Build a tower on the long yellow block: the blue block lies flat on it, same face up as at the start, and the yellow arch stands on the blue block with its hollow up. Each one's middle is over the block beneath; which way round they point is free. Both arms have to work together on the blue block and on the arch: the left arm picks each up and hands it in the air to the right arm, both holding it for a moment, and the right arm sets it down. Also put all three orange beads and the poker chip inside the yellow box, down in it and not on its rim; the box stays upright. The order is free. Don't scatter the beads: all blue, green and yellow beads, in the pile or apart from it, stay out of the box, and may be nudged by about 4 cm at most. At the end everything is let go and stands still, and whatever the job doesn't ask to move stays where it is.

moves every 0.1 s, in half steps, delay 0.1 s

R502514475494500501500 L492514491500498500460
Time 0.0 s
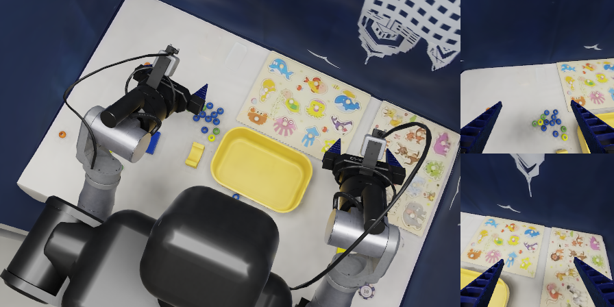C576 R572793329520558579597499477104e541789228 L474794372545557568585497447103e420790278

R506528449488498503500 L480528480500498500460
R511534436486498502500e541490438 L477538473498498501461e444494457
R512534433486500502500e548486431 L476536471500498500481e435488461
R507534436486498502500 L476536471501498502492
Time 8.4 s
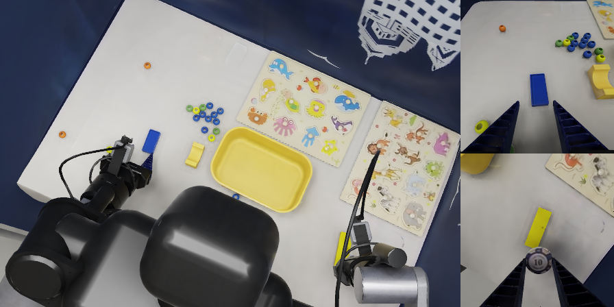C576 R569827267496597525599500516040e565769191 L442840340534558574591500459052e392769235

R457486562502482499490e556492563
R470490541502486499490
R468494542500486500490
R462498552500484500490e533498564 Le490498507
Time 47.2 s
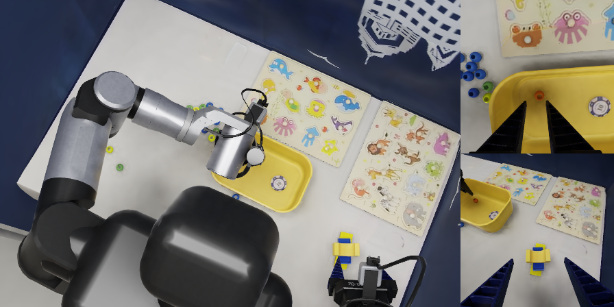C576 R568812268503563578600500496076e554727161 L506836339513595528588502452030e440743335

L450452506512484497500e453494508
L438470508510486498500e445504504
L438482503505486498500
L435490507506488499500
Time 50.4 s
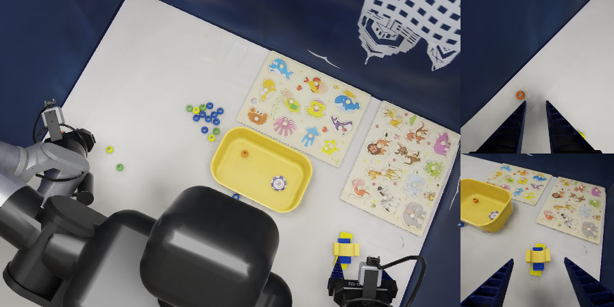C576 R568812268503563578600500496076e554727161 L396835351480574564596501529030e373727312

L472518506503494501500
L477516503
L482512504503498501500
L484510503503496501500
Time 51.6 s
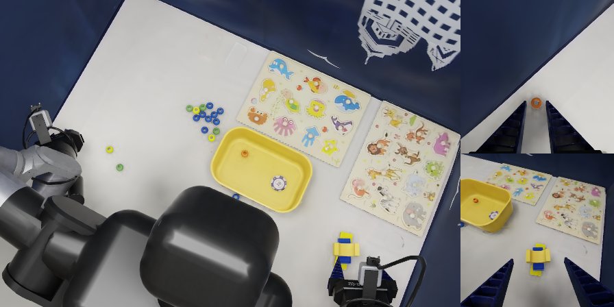C576 R568812268503563578600500496076e554727161 L388841352477573565594499535030e373731310

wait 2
L499512503503500501500
L499520503
L496522502
L495516502
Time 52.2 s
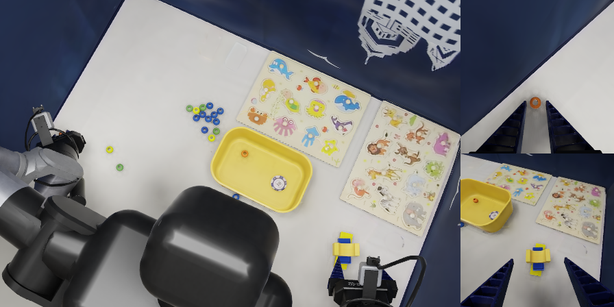C576 R568812268503563578600500496076e554727161 L388844352477572566594499534030e373733311

L498514501
L498512501
L499512503
L498512501
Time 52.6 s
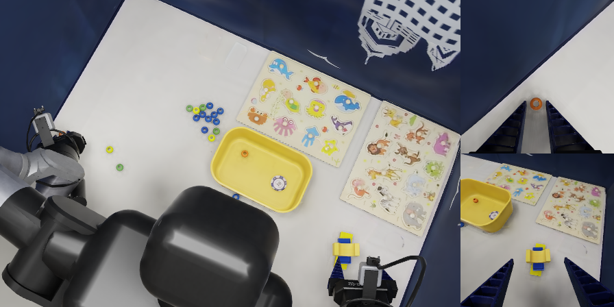C576 R568812268503563578600500496076e554727161 L387847353476572566594499534030e374736311

L500512500
L498508501500498500479
L498502501500498500479
L502502499500500500488
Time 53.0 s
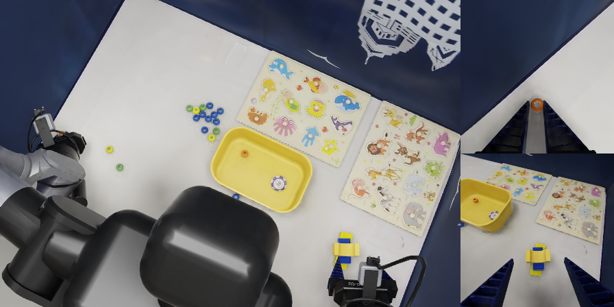C576 R568812268503563578600500496076e554727161 L387848353476571566594500535020e374737311

L504502500499500498493
L504502500499500498493
L504502498499500498493
L504502498
L504502498
L504502498
L504502498
L504502498
L504502498
L504502498
L504502498
L510472498496508500490
L514442498494514501490
L538420497494518501490
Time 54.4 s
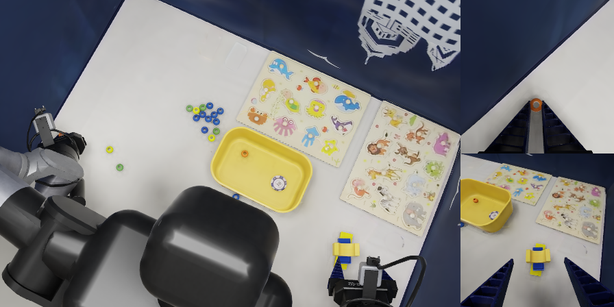C576 R568812268503563578600500496076e554727161 L388845352478573565595500532017e373734311

L567418488491522500490
L578434488493522499490
L573452492495518498490
L571460493495518498490
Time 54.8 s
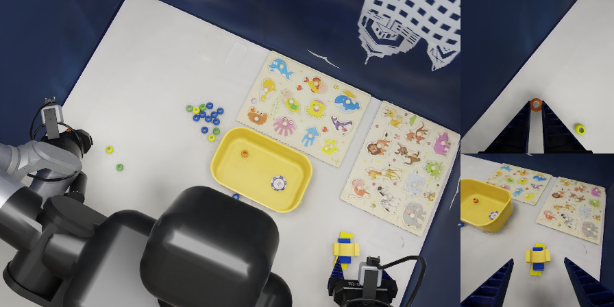C576 R568812268503563578600500496076e554727161 L399831349487577563598503517017e372722310

L544470500499512498490
L546480500499510498490
L559484494496512502490
L579482491496516500490
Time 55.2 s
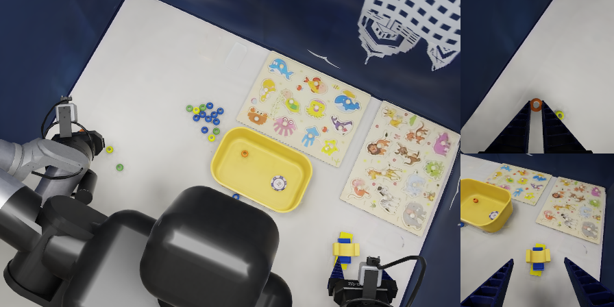C576 R568812268503563578600500496076e554727161 L409827348492579561600504508017e373720311

L554486498499510498490
L554490498499508498490
L565494493496512500490
L583494490497514497490e518544516
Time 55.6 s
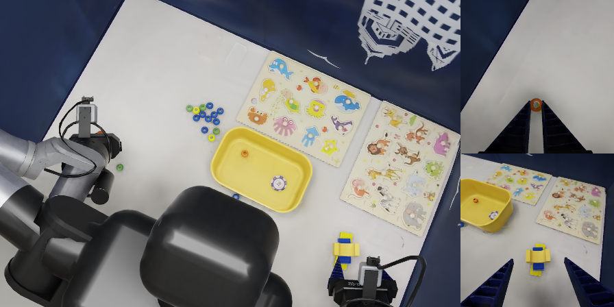C576 R568812268503563578600500496076e554727161 L421825345496581559600504500017e375724315

L551494497499508498490e510532507
L550496494497508499490
L560496493496512502490
L581494491497516497490
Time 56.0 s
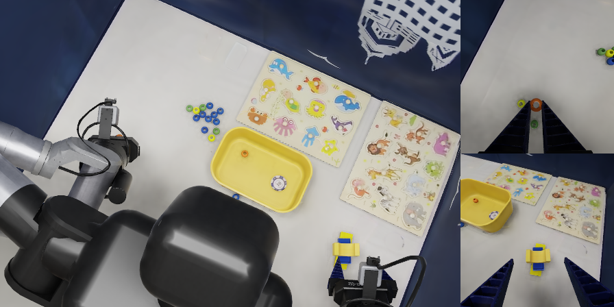C576 R568812268503563578600500496076e554727161 L432825343500582557600505492017e379731318

L551494497499510498490
L549494498497510499490
L563496494496512500490
L578494494497514499490
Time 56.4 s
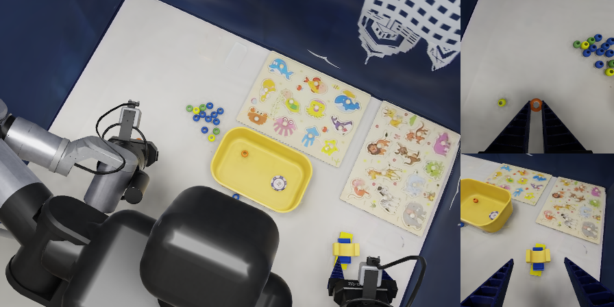C576 R568812268503563578600500496076e554727161 L444825341505584553599504483017e385737322

L549496498499510498490
L549496498499510498490e526526508
L561496495496512502490e538534512
L577496490496514500490
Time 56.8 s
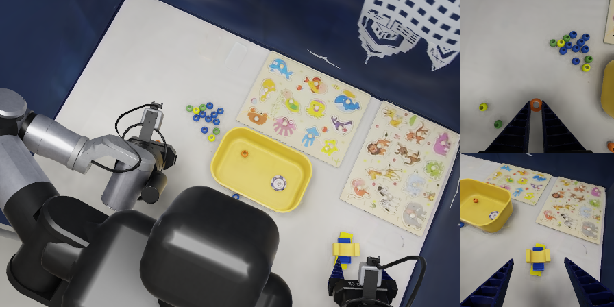C576 R568812268503563578600500496076e554727161 L456825339510586550597504475017e392743325

L548494501499508498490
L548494499497508499490
L563496494496512500490
L578494494497514499490
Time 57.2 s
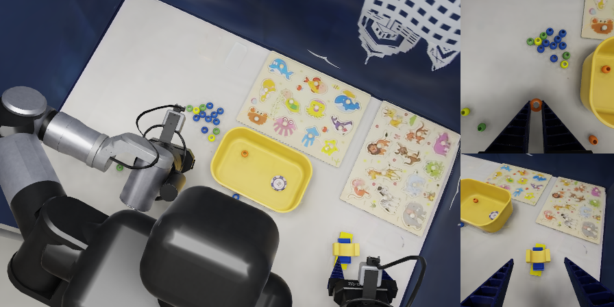C576 R568812268503563578600500496076e554727161 L467825336514588546594503467017e400748328

L548496499500508500490
L548494499497508499490
L560496493496512500490
L577494492497514497490
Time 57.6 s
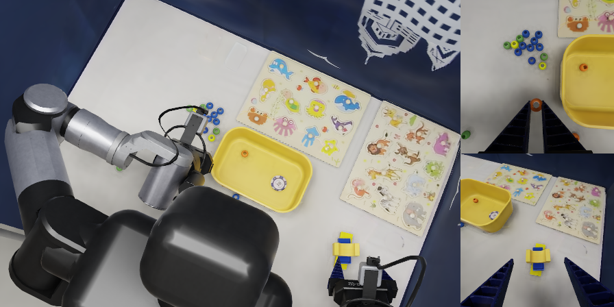C576 R568812268503563578600500496076e554727161 L479826334517589542591502459017e410751330

L549496496497510499490
L549498498497510499490
L563502494496512500490
L577502490496516500490
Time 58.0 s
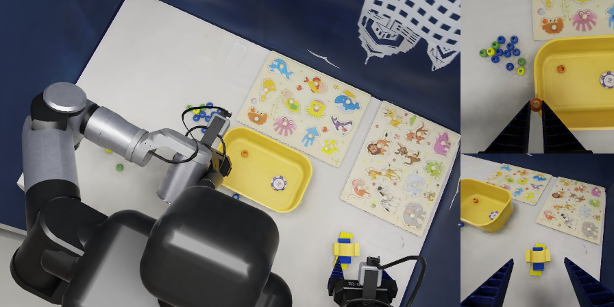C576 R568812268503563578600500496076e554727161 L490826332520590538587501451017e418752331

L548500499497508499490
L533522501499504498490
L534548498500504500490
L532558493496506502490
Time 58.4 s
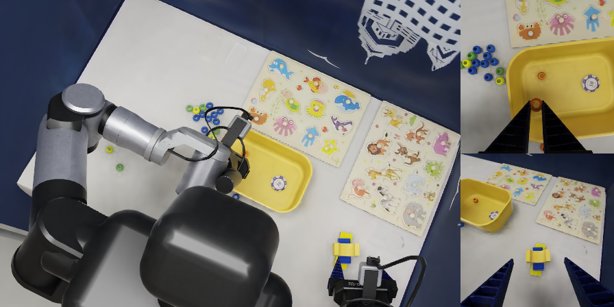C576 R568812268503563578600500496076e554727161 L501829331524591535584499445017e426754331

L516536497
L503532503
L502536499
L497536499
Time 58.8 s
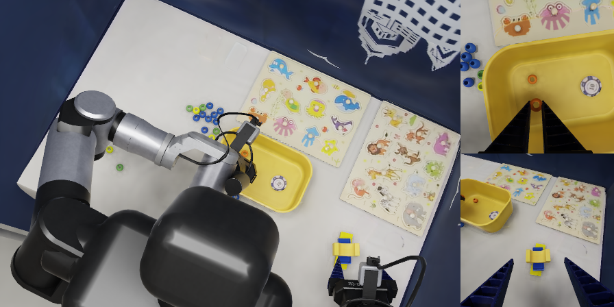C576 R568812268503563578600500496076e554727161 L504838330524591533583498444017e430758329

L498528501
L498524501
L498520501
L500516500
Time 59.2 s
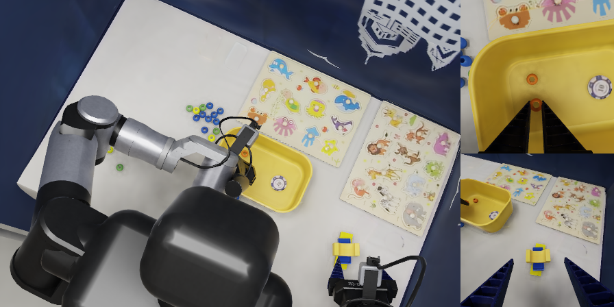C576 R568812268503563578600500496076e554727161 L504843330524591533583499444017e430761327

L500512500e498514490
L500512500e498514490
L501510502
L503508503
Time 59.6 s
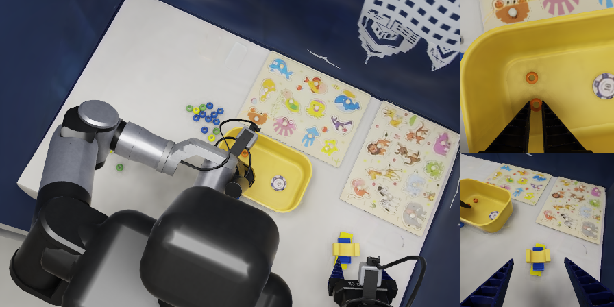C576 R568812268503563578600500496076e554727161 L504846330524592533582499443017e429763326

L503504501502500499515
L501502502500500500515
L500500500500500500511
hold
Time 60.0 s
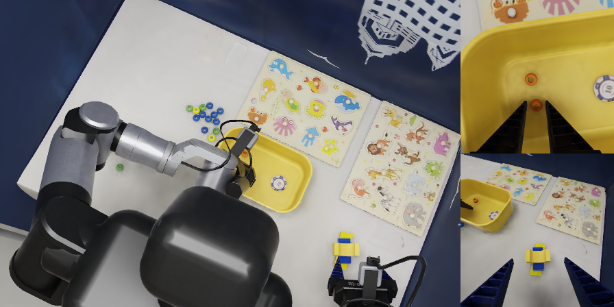C576 R568812268503563578600500496076e554727161 L504847330524591533583499444030e429763326

hold
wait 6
L497476497500510500500
L496450495502520499500
L495426493503528497500
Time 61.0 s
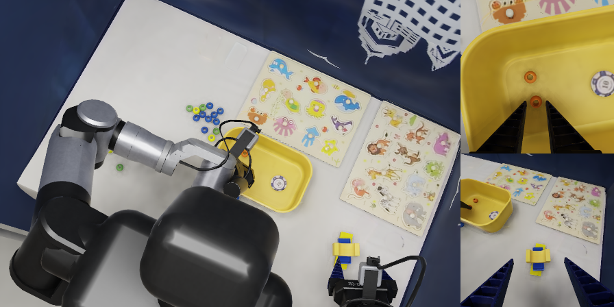C576 R568812268503563578600500496076e554727161 L504844329525591532580499439030e428761327

L496414486500534496500
L487422475501536497500
L481436467502536495500e454468509
L469462450502534495500e447484499
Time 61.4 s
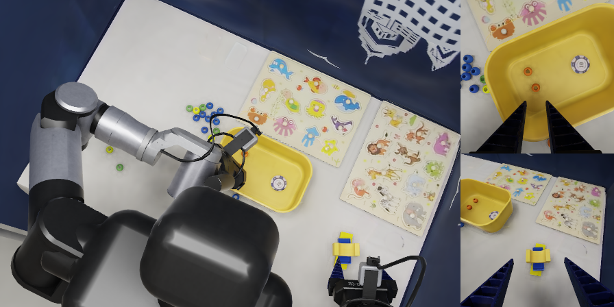C576 R568812268503563578600500496076e554727161 L501829325534591526563499422030e421752332

L462478443501530497500
L469492455500522500500
L470502456499522498500
L461508447501528497500
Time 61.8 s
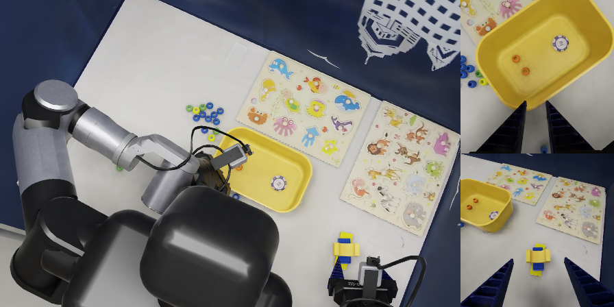C576 R568812268503563578600500496076e554727161 L495825316540589520546499411030e412750332

L463510451500522500500
L472526460498524501500
L477538468499526498500
L475538478500520500500e468512481
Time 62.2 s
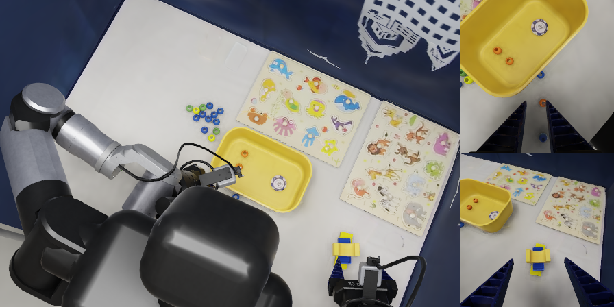C576 R568812268503563578600500496076e554727161 L490828307545589512528499404030e405749330

L485536485501514502500e480514485
L493532494500510500500
L496530495500510500500
L493526499500508500500
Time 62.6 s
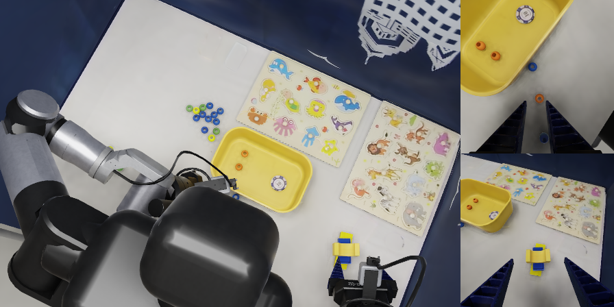C576 R568812268503563578600500496076e554727161 L487835304546588507518499402030e402751327

L495522498500508500500
L493518499501506502500
L496516500501504502500
L497514499500504500500
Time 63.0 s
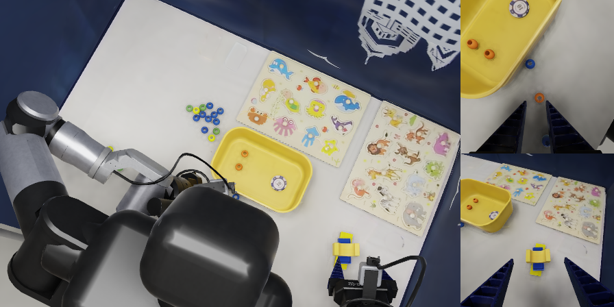C576 R568812268503563578600500496076e554727161 L486839304546588506513499401030e401751327

L498514496500506500500
L497514497
L497510499
L497506499
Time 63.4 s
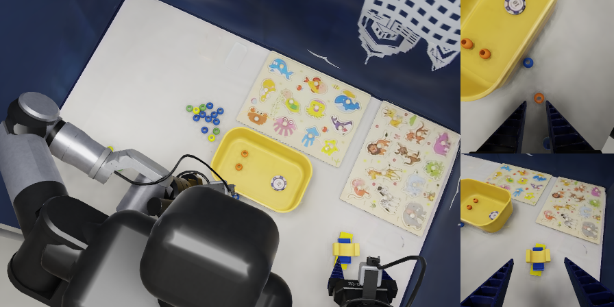C576 R568812268503563578600500496076e554727161 L486841304547588505511500401030e401752326

hold
hold
hold
L501514497
L503522497
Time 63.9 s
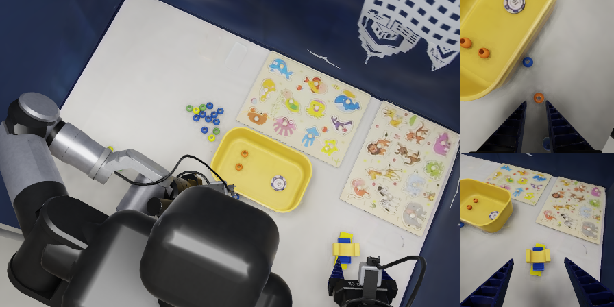C576 R568812268503563578600500496076e554727161 L486842304547588504510500401030e401752326

L502524495
L501520497
L501516497
L502514499
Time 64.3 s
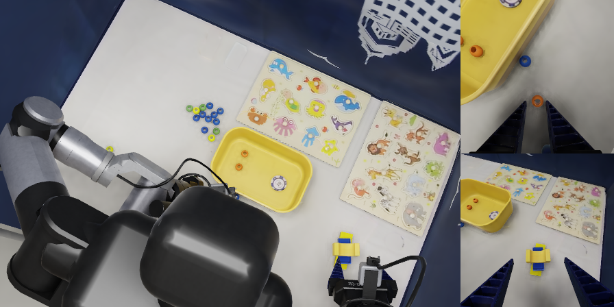C576 R568812268503563578600500496076e554727161 L487846303547588504510500401030e402755325

L502512499
L501512497
L501512497
L501508497499502498479
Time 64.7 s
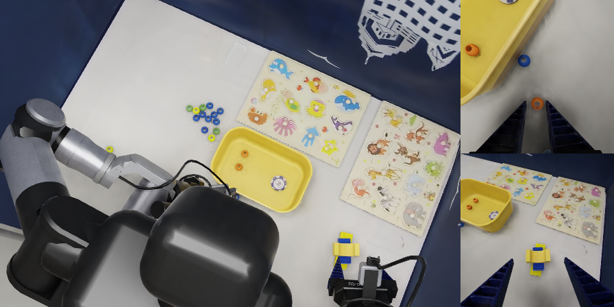C576 R568812268503563578600500496076e554727161 L487848303547588504510500401030e403756325

L500504500500502500479
L498502501500500500488
L496502502500500500494
L496502502500500500494
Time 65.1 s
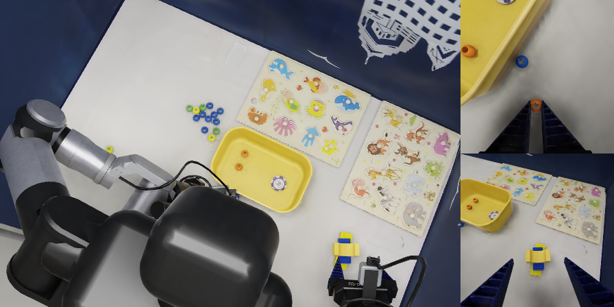C576 R568812268503563578600500496076e554727161 L488848302547588504509499400016e403757324

L496502502501500502494
L498502501501500502504
hold
hold
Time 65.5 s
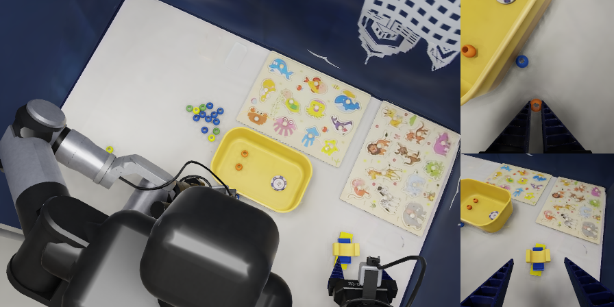C576 R568812268503563578600500496076e554727161 L487849303547588504509499400016e403756325

hold
L498470501499496503500
L498440501499494507500
L508400503499494507500
L512380503499492507500
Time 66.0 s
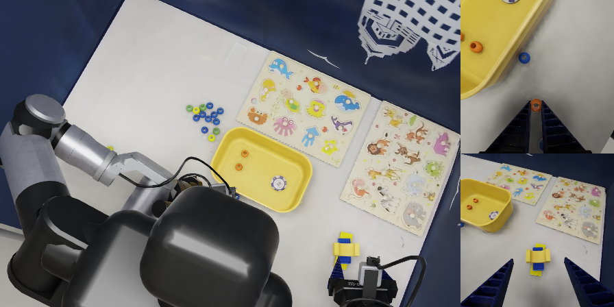C576 R568812268503563578600500496076e554727161 L485841302542591504513499401016e404753327

L537388525501492506500
L559406546500490509500e564462535
L570442559501492506500e562480523
L568472560501494502500
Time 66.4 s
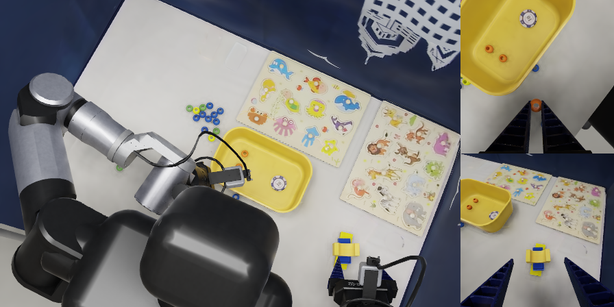C576 R568812268503563578600500496076e554727161 L491823307534594505520498402016e414745334

L560488557502494504500
L544490540
L542502536501494502500
L549514542498492505500
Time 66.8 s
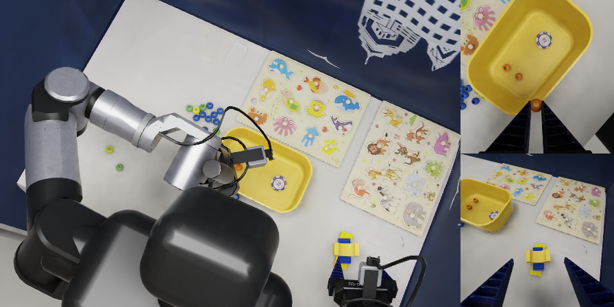C576 R568812268503563578600500496076e554727161 L501821317530595506523499403016e423743336

L559516550498492505500
L539508535
L523528518
L518554512
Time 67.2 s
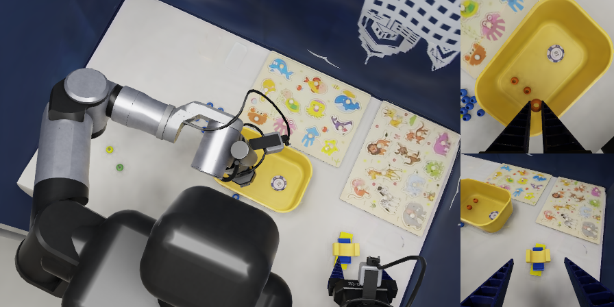C576 R568812268503563578600500496076e554727161 L509825324527596507527499404016e431745335

L510568509e509546481
L507546506e506536484
L506536499
L509532500
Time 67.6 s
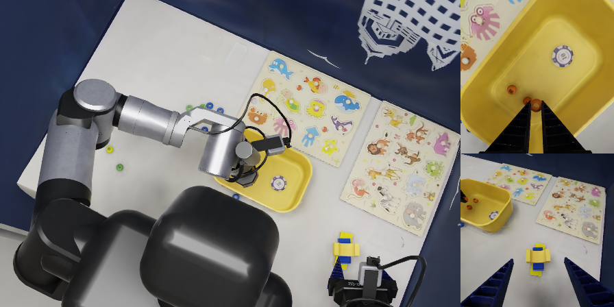C576 R568812268503563578600500496076e554727161 L510836326526596506527499404016e432752333

L504536498
L503530497
L502522499
L501518497
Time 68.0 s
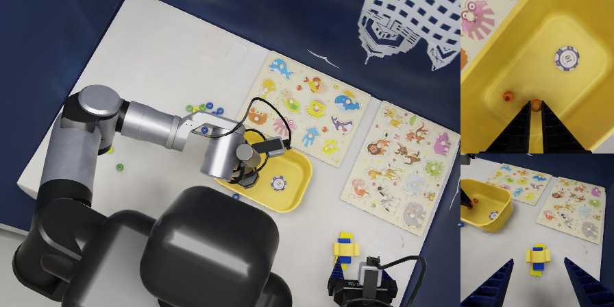C576 R568812268503563578600500496076e554727161 L511842326527596507527499404016e433755331

L504514498
L503512497500502500490
L504512498500502500504
L504512498
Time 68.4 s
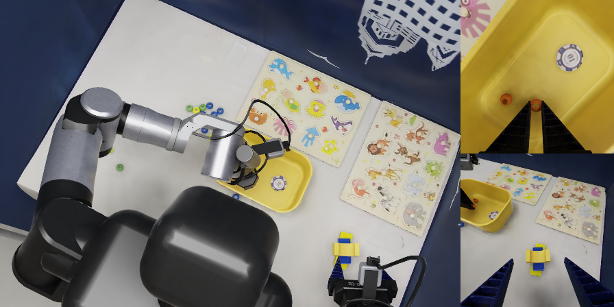C576 R568812268503563578600500496076e554727161 L511845326526596506527499404016e433756330

L504512498
L504506498
L503502497499500498515
L504500498499500498515
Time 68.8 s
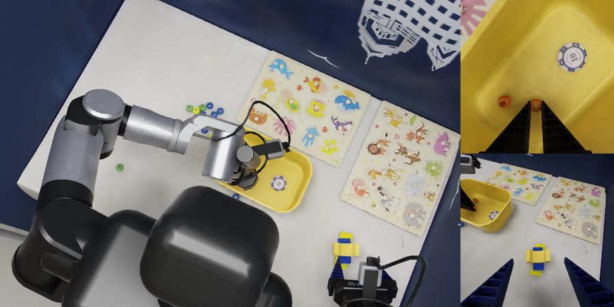C576 R568812268503563578600500496076e554727161 L511847326526596506527499404018e434757330

L504498498502500499511
L504498498
L505498496
hold
